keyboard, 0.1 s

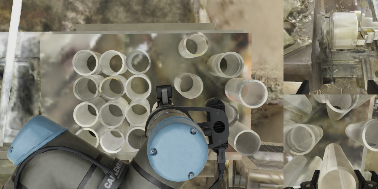R 28 825 -103, 0 100 -1, 10 -1 -100, 55. L -1132 567 -336, 0 88 48, 100 0 0, 88. Camera 1008, -2 100 -7, 100 2 0

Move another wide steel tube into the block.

R> s1 x17
